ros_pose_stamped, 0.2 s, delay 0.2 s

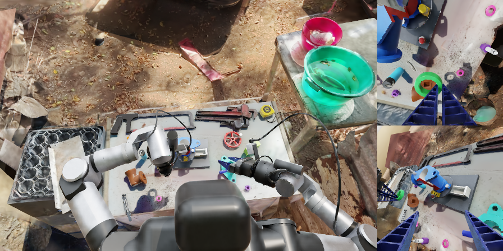R 342 -146 191, 55 71 -45, 37 -69 -63, 76. L 326 124 172, 0 0 -100, -92 -38 0, 8. Camera 18 17 1204, 44 -1 -90, -6 -100 -2
right_pose: {position: {x: 0.3421, y: -0.1458, z: 0.1912}, orientation: {x: -0.848, y: -0.056, z: -0.351, w: 0.393}}
right_gripper: {position: 0.0756}
left_pose: {position: {x: 0.3260, y: 0.1241, z: 0.1721}, orientation: {x: 0.832, y: -0.556, z: 0.000, w: 0.002}}
left_gripper: {position: 0.0081}

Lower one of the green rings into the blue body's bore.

right_pose: {position: {x: 0.3421, y: -0.1459, z: 0.1911}, orientation: {x: -0.848, y: -0.056, z: -0.351, w: 0.393}}
right_gripper: {position: 0.0759}
left_pose: {position: {x: 0.3440, y: 0.0792, z: 0.1875}, orientation: {x: 0.798, y: -0.603, z: 0.000, w: 0.004}}
left_gripper: {position: 0.0000}
